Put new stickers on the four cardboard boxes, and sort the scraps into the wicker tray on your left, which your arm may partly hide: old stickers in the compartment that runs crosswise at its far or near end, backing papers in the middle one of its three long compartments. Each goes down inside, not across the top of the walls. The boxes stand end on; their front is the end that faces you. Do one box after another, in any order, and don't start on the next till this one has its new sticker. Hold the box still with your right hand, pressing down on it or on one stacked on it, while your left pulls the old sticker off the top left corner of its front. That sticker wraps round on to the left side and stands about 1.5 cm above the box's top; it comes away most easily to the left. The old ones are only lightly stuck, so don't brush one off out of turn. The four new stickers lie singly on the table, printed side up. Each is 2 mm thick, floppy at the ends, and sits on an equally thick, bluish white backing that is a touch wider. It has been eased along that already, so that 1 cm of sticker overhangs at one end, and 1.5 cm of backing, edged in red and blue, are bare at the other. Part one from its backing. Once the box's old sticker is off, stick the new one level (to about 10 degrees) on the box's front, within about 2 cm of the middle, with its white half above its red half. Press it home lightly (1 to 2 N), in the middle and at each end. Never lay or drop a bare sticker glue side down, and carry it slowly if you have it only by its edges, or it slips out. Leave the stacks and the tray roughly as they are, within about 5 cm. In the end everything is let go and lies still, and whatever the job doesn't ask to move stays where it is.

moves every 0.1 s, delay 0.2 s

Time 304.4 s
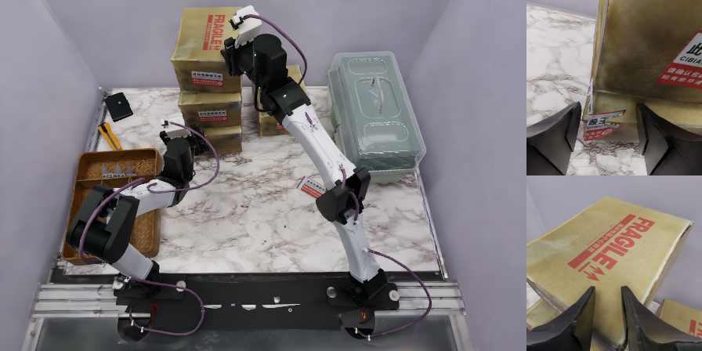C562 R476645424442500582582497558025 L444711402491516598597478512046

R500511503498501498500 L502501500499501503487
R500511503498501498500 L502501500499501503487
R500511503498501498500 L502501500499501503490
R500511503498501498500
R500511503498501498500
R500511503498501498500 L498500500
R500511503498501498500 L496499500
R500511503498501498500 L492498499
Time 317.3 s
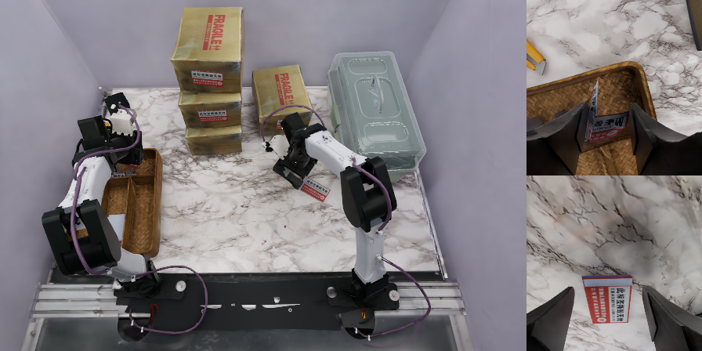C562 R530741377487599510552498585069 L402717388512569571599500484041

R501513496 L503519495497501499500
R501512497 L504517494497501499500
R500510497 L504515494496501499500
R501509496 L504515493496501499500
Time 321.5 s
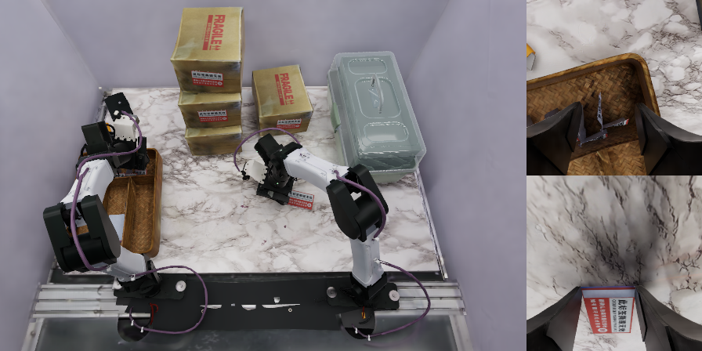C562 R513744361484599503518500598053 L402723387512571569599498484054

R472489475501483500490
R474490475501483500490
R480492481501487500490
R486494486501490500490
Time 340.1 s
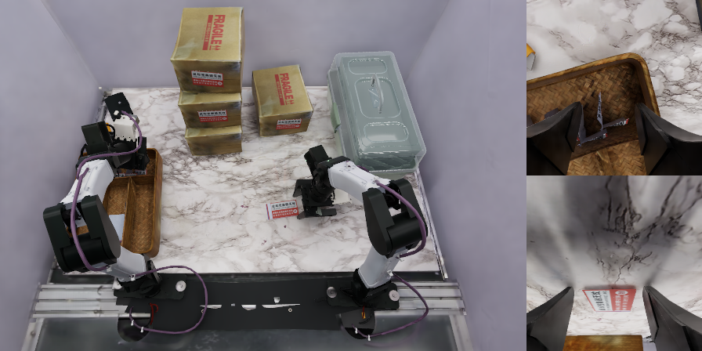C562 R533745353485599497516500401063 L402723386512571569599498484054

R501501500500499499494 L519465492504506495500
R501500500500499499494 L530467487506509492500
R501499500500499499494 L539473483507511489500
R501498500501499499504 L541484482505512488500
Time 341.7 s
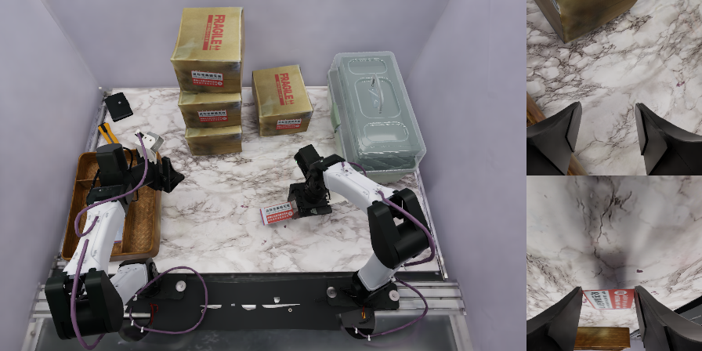C562 R525735347487599499525502403052 L440708364558547567581473448054

R460450517516488510500 L542489482504512485500
R460450524517487511500 L543488481505512485500
R464453526517487511500 L539488483504510486500
R466459528516484510500 L532488487504508488500
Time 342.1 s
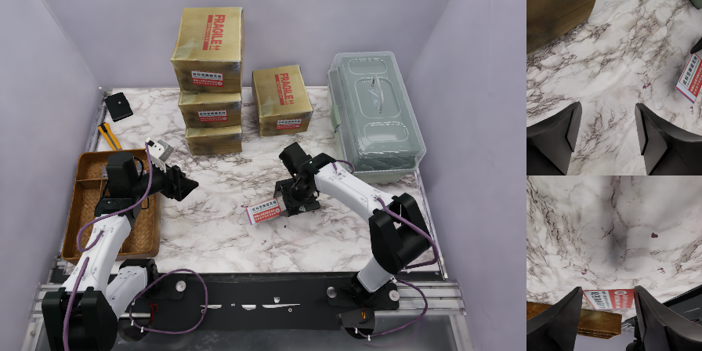C562 R514726350481598508534514407052 L452706358571536561571467437054

R467464530516483509500 L524488492504506490500
R466463533517483509500 L519492494503505492500
R466461535518482510500 L512495497501503494500
R468461533517483511500 L508495499501502496500
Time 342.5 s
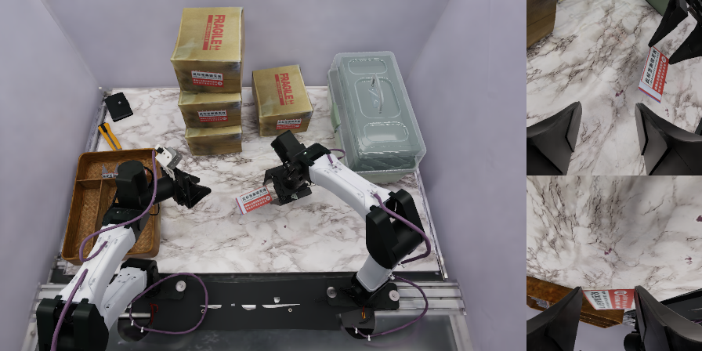C562 R507721358476596515543524413052 L461704354578527556562463431054

R471462530516484511500 L504497501
R474463526514486510500 L503499501
R477465521512487510500 L503500500
R480465519511489510500 L503501500
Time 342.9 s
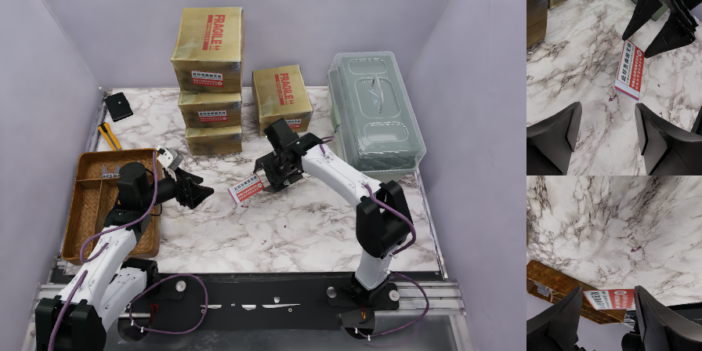C562 R501719366471593521552534421052 L462702354579524556561463430054

R482466517510490510500 L502501500
R484467516510492509500 L501502500
R485467516510492509500
R485467515510492509500
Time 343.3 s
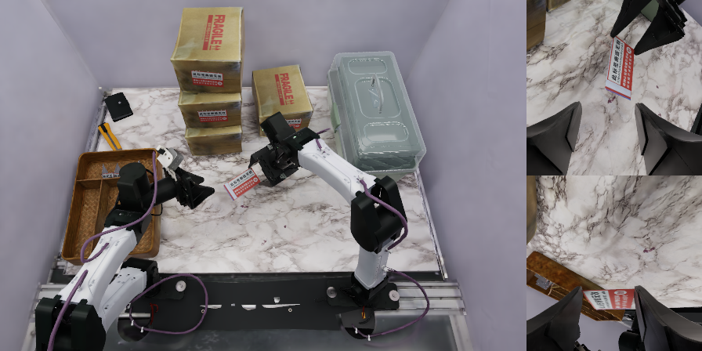C562 R498717370468592523556537426052 L462702354580523555560463429054

R485467515510493510500
R486467515509493510500
R487468512508494509500
R488468511508495509500
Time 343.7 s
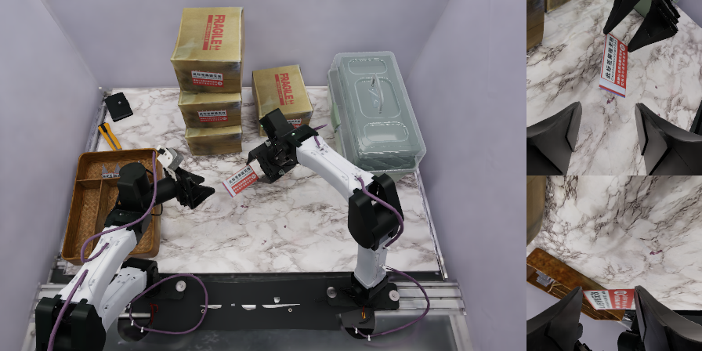C562 R496716372467591524558540429052 L463702353580523555559463429054

R489469508508495509500
R490469506507495508500
R490470506507495508500
R490470506507496508500
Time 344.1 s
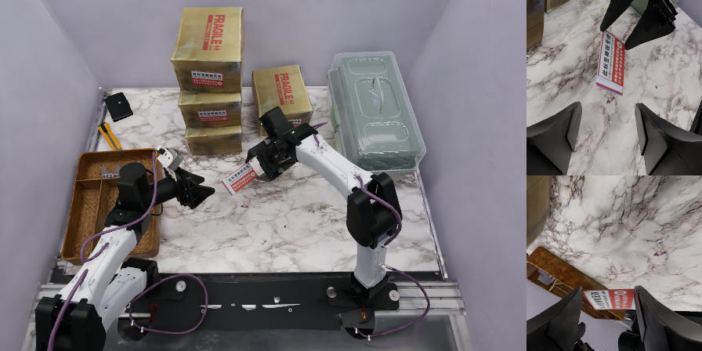C562 R496716373466591524558541430052 L463702354580523555559462429054

R492472506506496507500
R494478504505498506500
R497483502504499504500
R499489500503500502500
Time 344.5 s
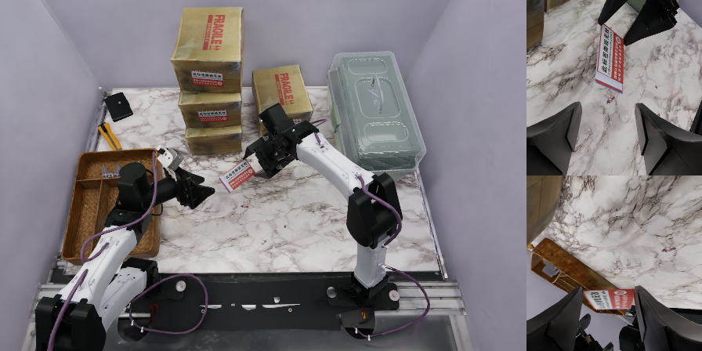C562 R494712375460588526558546433052 L463702353580523555559462429054

R500491499
R501493499
R501497499
hold
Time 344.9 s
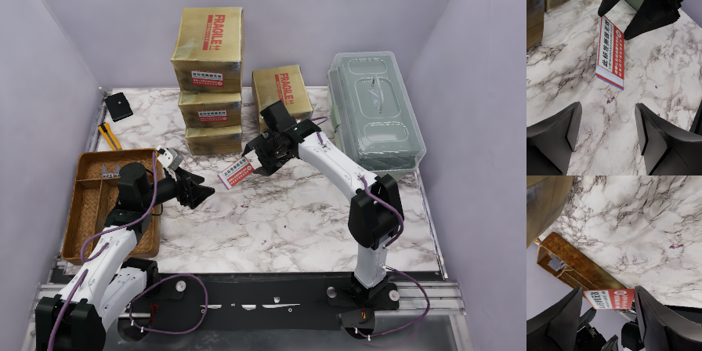C562 R493708375458586528557549434052 L463702353580523555559462429054

R500504500
R500504500
R500504499
R500504499
R500504499
R500504499
R500504499
R500504499
R501504500 L501501500497500498500
R501504500 L502502501495500496500
R501504500 L504504502490501491500
R501503499 L506505503487502486500
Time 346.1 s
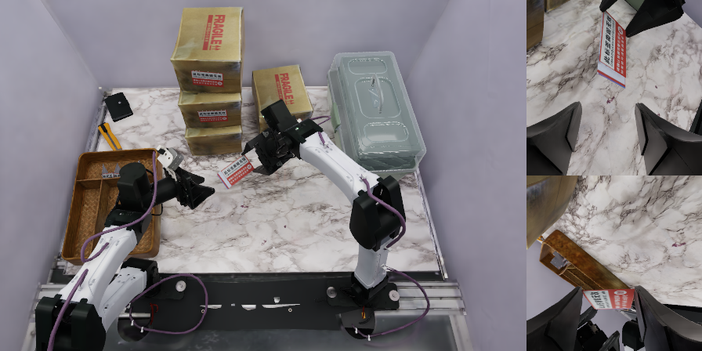C562 R493708375458586528557550435052 L463703353581523554559461429054

R500503499 L507503504485502483500
R500503500 L506499505485501481500
L507494505487501480500
L507490506488501479500
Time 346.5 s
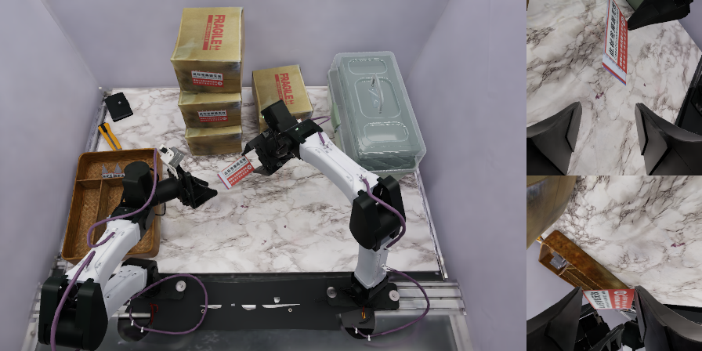C562 R493708375458586528557549434052 L464709354584524549553441439054

R501502500 L507490506488502479500
L507490507488502479500
L507488507490502481500
L508486507492501482500
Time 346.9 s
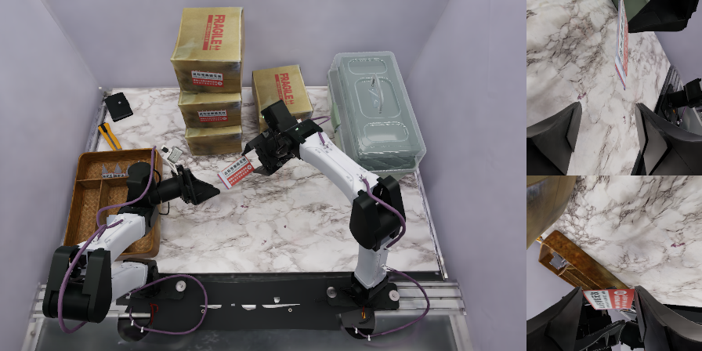C562 R493708375458586528557549434052 L466711355588517545540422452054

L508483508497500487500
L508482508501500491500
L508482507503500495500
L508484508504500496500
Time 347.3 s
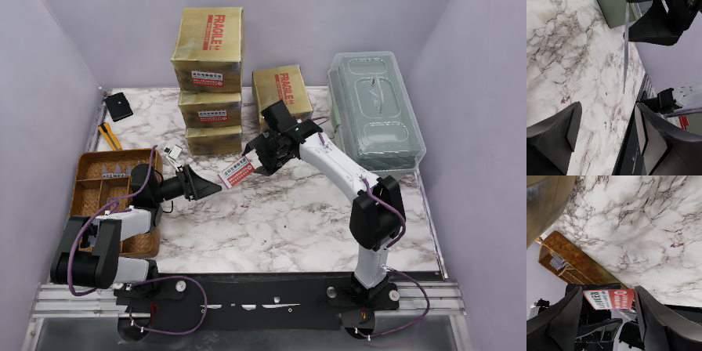C562 R493708375458586528557549434052 L468711357589510544529413461054

L509486509504499498500
L508487512504499498500
L506486513505498499500
L503486514505497499500
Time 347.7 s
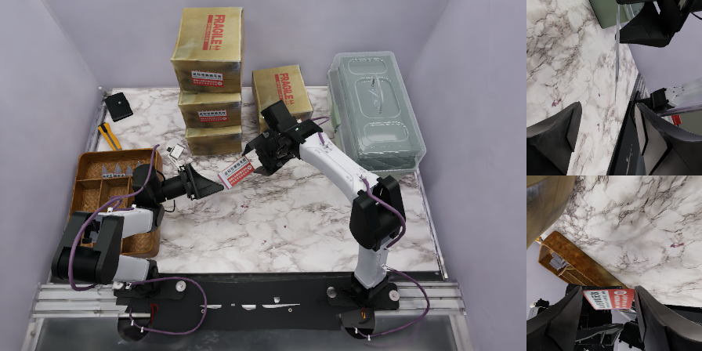C562 R493708375458586528557549434052 L470710356591508541526412461054

L501487512505497499500
L501488511504497499500
L501488511504497499500
L501488511505497499500
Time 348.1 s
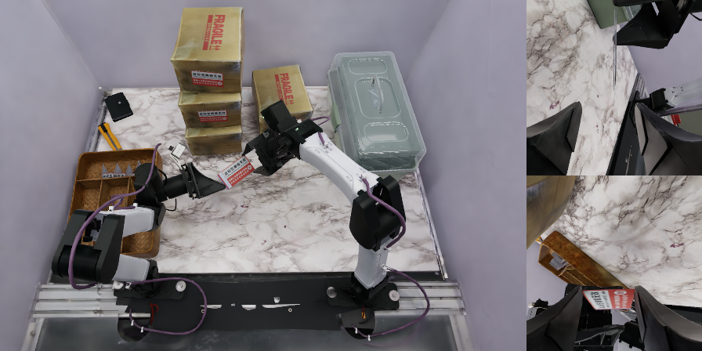C562 R493708375458586528557549434052 L471710357591508541526412461054

L501489509504498499500
L501493506503499499500
L501496503
hold
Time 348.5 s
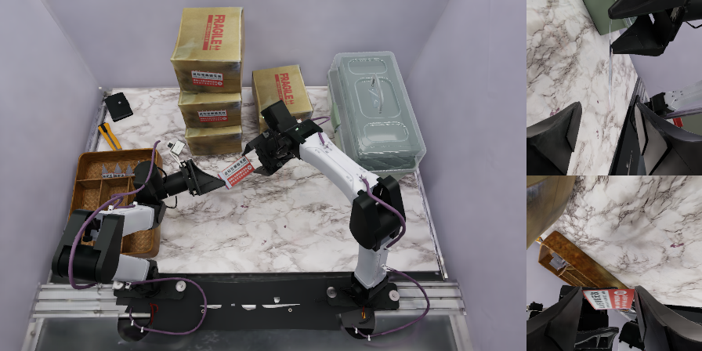C562 R493708375458586528557549434052 L471707359590506543526413458054

hold
hold
hold
hold
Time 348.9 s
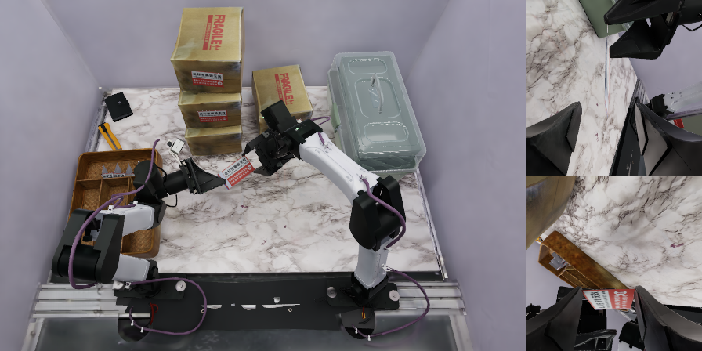C562 R493708375458586528557549434052 L471707360590505544526413458054

hold
hold
L500500499500500500460
L500500499500500500460
L500500499500500500460
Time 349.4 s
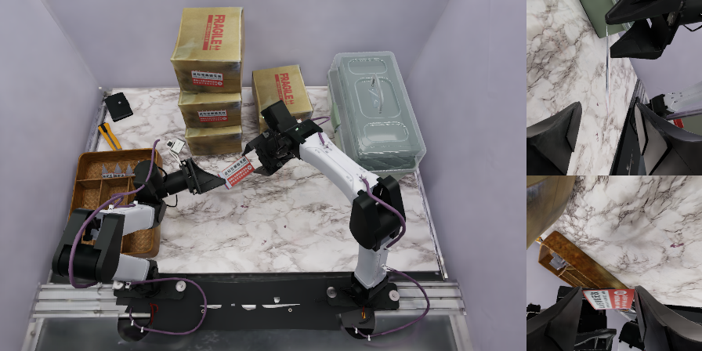C562 R493708375458586528557549434052 L471707360590505544526413458029

L500500499500500500484
L500500499500500500491
hold
hold
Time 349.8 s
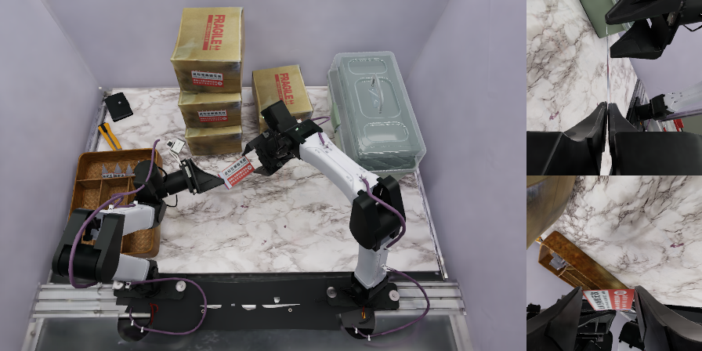C562 R493708375458586528557549434052 L471707360590505544526413458000

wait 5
L499501499
L498501499
L496502498
L494504497
L490506495
L488508493
L480512489
L476513485
R499501501 L471514481500501501500
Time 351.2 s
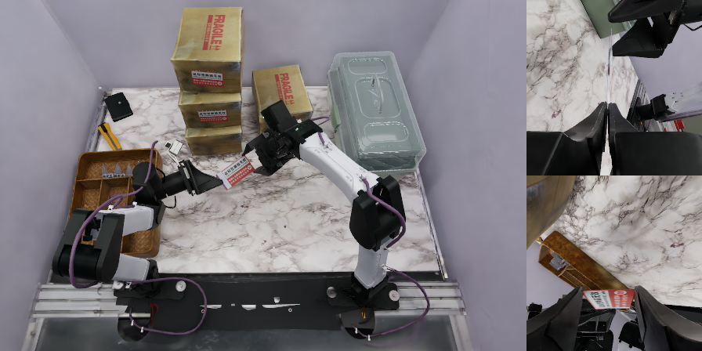C562 R493708375458586528557549434052 L469708359589505545526413458000

R499501501501501501500 L470513478
R496504505507504502500 L468506477501501505500
R493507509512508504500 L467500477500499509500
R489504514519512506500 L466495477498496513500
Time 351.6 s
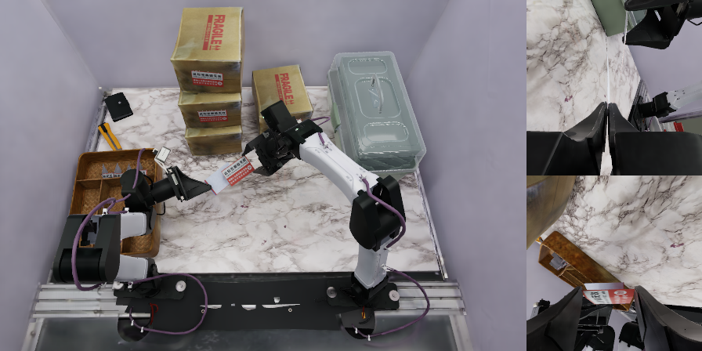C562 R494710375459587528557549434052 L459711356587506549528413460000

R484491518525515510500 L465495477494494515500
R480478525531516512500 L464500479488492515500
R480472530533518514500 L462506477484490515500
R480473533533519514500 L460507473483489515500
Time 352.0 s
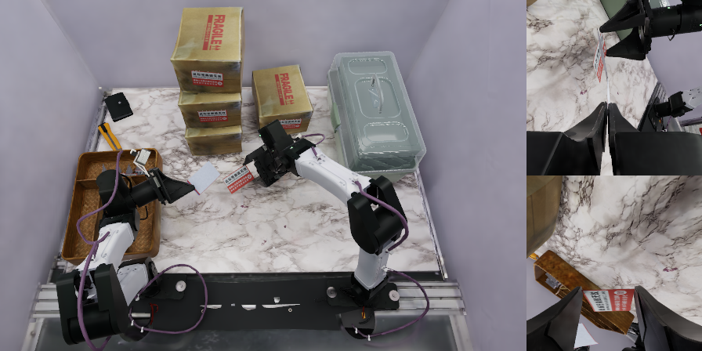C562 R492722374463583541551555434052 L448703353580513558545422456000

R482475532533519514500 L459505471485488516500
R483475531533520514500 L460502470487488517500
R484476531533520514500 L463504469488489517500
R484479531532520513500 L468508470488491515500
